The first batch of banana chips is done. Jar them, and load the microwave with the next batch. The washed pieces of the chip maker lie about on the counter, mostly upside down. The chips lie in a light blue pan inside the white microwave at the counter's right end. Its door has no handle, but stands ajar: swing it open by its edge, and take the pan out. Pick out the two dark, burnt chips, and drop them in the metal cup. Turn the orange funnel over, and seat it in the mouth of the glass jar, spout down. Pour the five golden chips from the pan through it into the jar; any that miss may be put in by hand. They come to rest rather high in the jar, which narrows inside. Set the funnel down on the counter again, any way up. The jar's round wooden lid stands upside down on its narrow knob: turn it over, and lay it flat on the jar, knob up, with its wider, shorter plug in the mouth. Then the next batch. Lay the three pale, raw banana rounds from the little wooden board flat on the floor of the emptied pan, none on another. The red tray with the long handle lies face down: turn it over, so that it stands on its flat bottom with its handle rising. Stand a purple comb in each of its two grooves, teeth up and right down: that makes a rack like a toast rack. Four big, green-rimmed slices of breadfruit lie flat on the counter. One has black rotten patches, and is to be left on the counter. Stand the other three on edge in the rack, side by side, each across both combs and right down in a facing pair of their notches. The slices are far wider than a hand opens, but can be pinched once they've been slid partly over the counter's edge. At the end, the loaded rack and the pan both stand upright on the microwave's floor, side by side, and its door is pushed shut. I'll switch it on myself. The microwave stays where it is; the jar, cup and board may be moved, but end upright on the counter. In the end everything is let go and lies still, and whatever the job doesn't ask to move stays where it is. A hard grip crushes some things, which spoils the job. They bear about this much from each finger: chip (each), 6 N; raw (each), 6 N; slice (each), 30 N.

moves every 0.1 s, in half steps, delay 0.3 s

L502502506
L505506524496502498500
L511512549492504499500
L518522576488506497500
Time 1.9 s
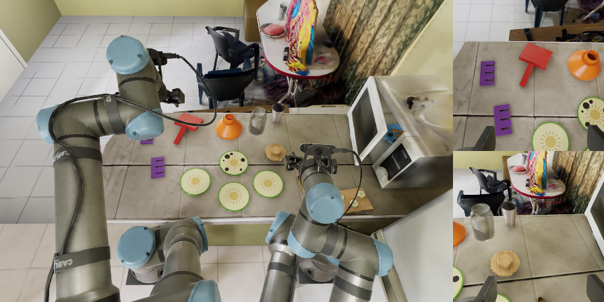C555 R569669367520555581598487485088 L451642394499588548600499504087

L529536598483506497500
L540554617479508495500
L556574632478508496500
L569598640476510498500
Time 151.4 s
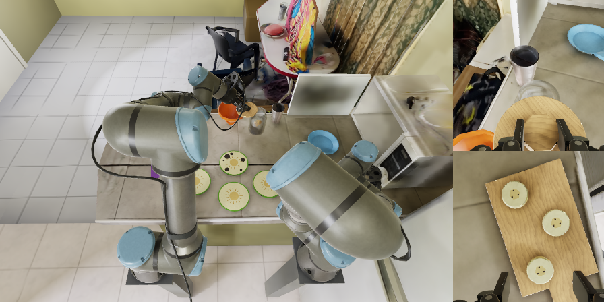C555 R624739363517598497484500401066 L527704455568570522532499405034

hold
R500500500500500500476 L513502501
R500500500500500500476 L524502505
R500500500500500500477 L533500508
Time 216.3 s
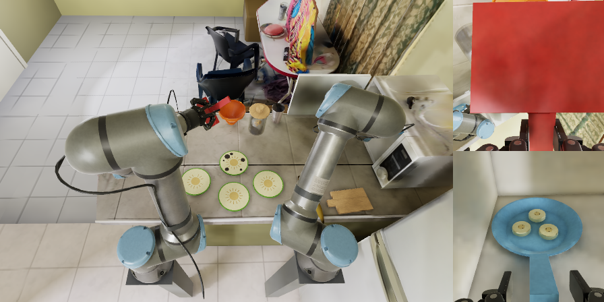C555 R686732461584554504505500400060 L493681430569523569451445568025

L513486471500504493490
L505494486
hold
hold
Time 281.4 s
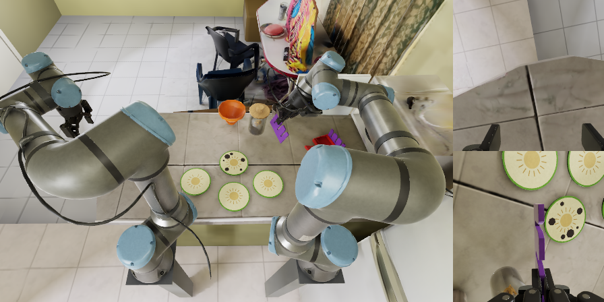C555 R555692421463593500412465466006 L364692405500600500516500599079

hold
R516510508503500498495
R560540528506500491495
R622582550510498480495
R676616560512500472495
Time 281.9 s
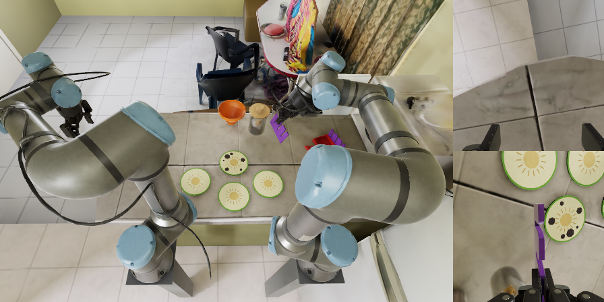C555 R555692421463593500412465467006 L364692405500600500516500599079

R709632554511500467495
R719632537508500467495
R705620518507500468495
R668596500503500473495
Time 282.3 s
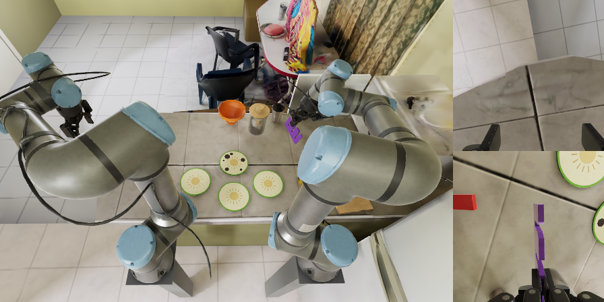C555 R578707430475597506409479465006 L364692405500600500516500599079

R609562493502502482495
R550528494499500491495
R512508499
hold
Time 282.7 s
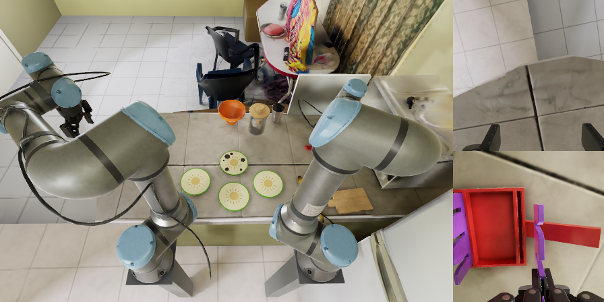C555 R613727433494599510407498465006 L364692405500600500516500599079

hold
hold
hold
R500506500500500503495
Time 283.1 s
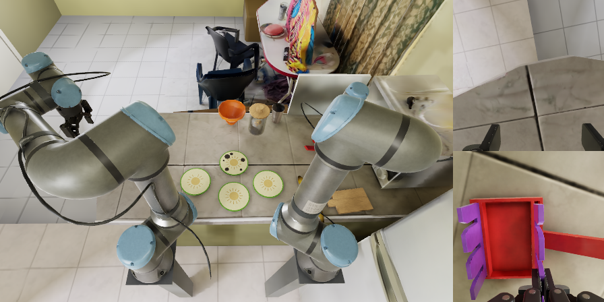C555 R617730432496599509406500465006 L364692405500600500516500599079

R500514500499500506495
R500514500499500506495
R500512500
R500512500500500503495
R500510500
R500510500
R502510499
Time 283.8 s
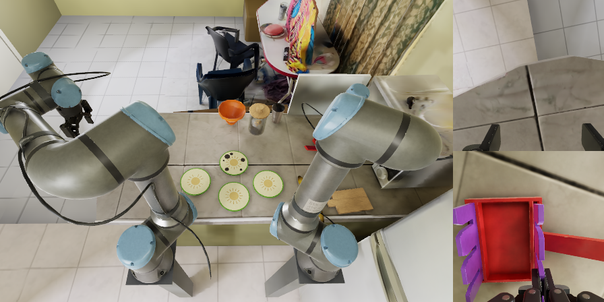C555 R617732432494599509407497465006 L364692405500600500516500599079

R500508497
R501504494
R501502494
R502502496497500500495
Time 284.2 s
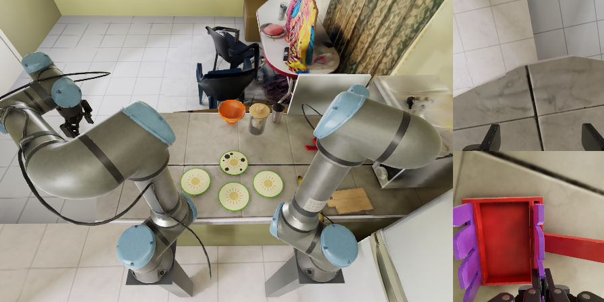C555 R617734432493599509407496465006 L364692405500600500516500599079

R502502499496500498495
R501502502493500497495
R498504501493500497495
R498504501493500497495
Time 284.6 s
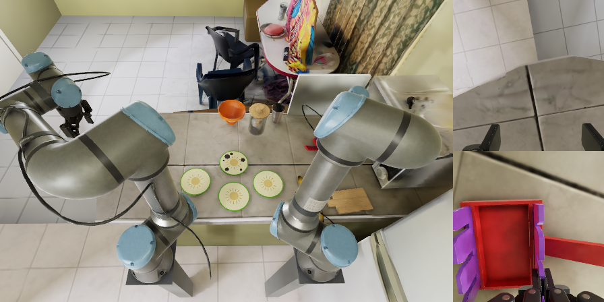C555 R617734432493599508407496465006 L364692405500600500516500599079

R500504500
R501504502494500499495
R501504502494500499495
R498504501493500497495
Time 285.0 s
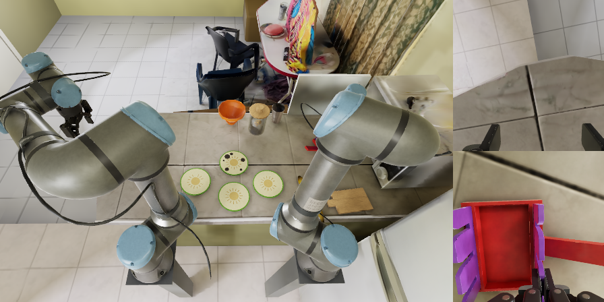C555 R617735432495600504407496465006 L364692405500600500516500599079

R498504501495500496495
R498506501
R500506500
R500506500
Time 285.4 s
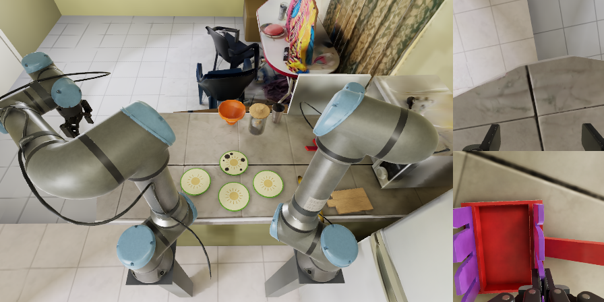C555 R617735432496600500407496465006 L364692405500600500516500599079

R500506500
R500506500
R499506498
R499506498
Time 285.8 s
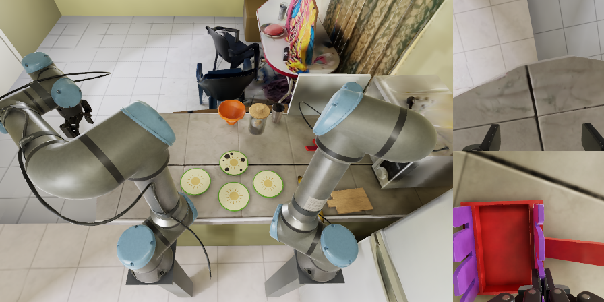C555 R617736432497600500407497465006 L364692405500600500516500599079

R499508498
R500506500
hold
hold
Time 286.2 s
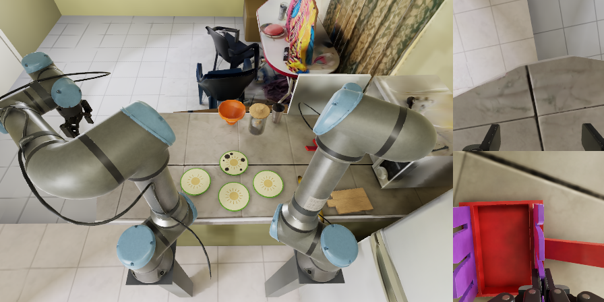C555 R617737432497600500407497465006 L364692405500600500516500599079

hold
hold
R499500498498500501515
R499500498498500501515
R500488500498500501515
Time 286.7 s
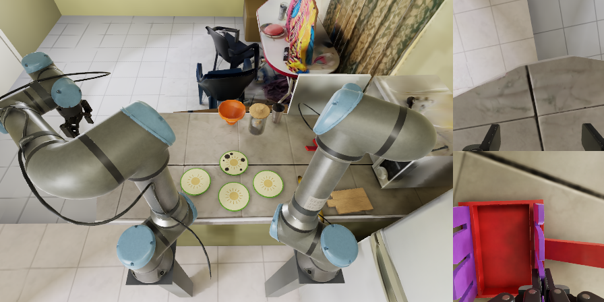C555 R617738432497600500407497465006 L364692405500600500516500599079

R501474502500500500505
R501464502
R500462500
R501462502
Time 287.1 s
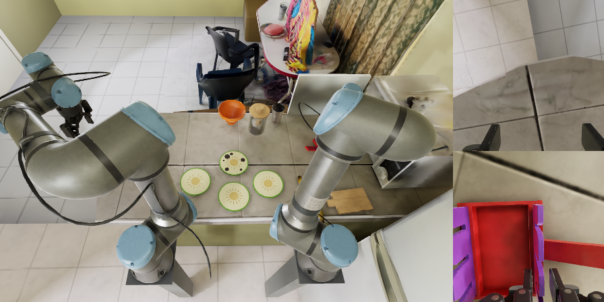C555 R617737432496600498407496465021 L364692405500600500516500599079

R501472502
R501484502
R500494500
R500494500
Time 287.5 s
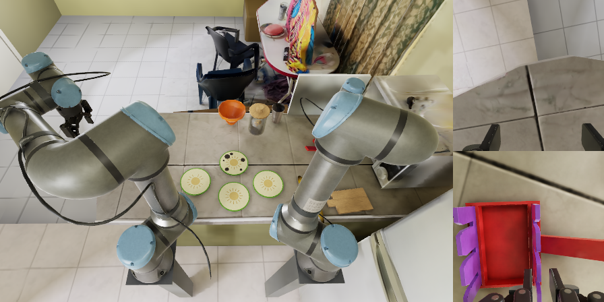C555 R617731432496600498407496465021 L364692405500600500516500599079

R501496502
hold
hold
hold
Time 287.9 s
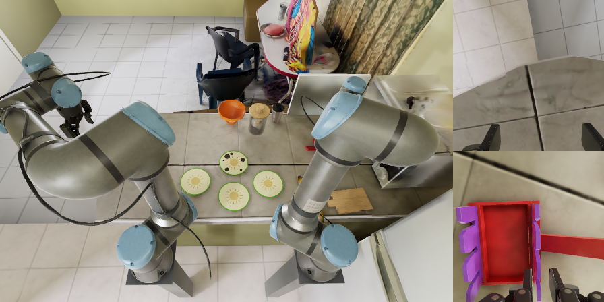C555 R617730432496600499407496465021 L364692405500600500516500599079

hold
R486502501
R451506503
R399512506499496498500
R347518504500492497500
R304524491500490497500
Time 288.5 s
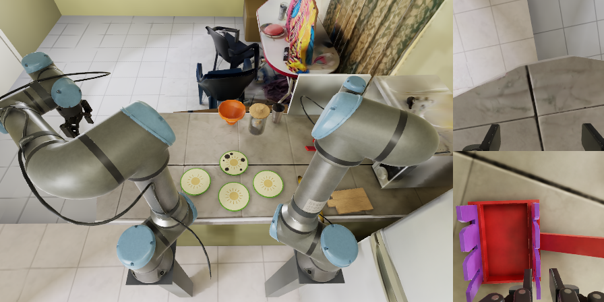C555 R615730432496600499407496465021 L364692405500600500516500599079

R273528472500490497500
R255528450499488498500
R247530423500488497500
R252530398500488497500
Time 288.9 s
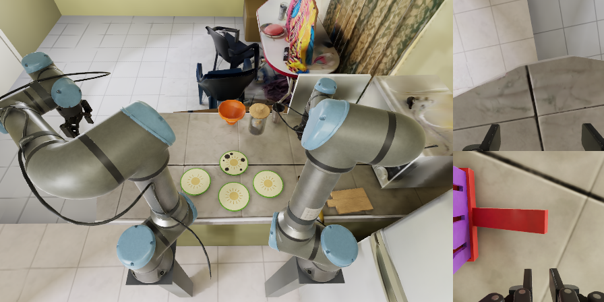C555 R587733432497600498408497460021 L364692405500600500516500599079

R267530375503488498500
R291528360502488499500
R320526353502488499500
R351522358502490499500
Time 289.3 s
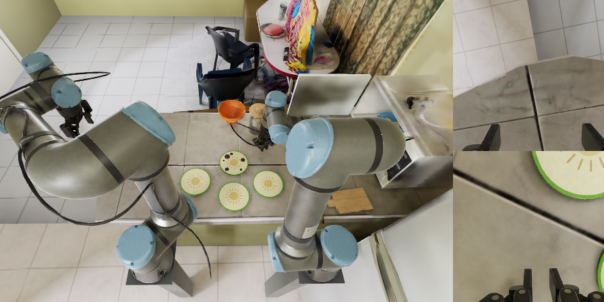C555 R541739417499600498411498453021 L364692405500600500516500599079

R386518375502492499500
R419514401502494499500
R453508438
R482504471
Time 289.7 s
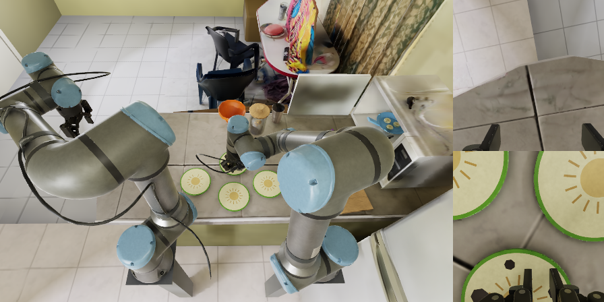C555 R509744391500600499415500447021 L364692405500600500516500599079

R497500492
hold
hold
hold
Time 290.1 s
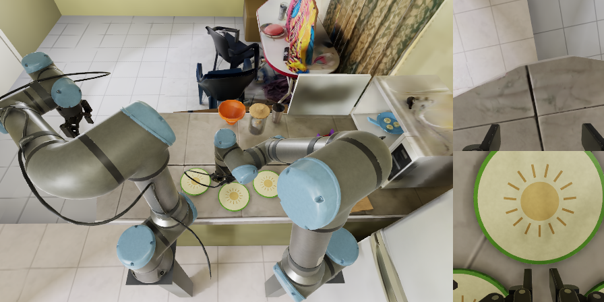C555 R500745381500600500416500445021 L364692405500600500516500599079

hold
R500512500500500500540
R499524498500498500540
R499536498500498500540
R499530498500498500532
R506516488500500500520
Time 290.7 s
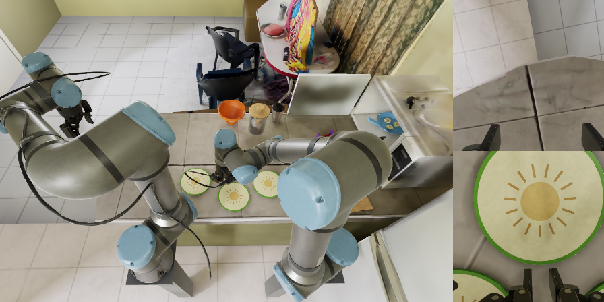C555 R500745381500600500416500445021 L364692405500600500516500599079

R514506478500500500508
R519500472
R519500474
R519500474
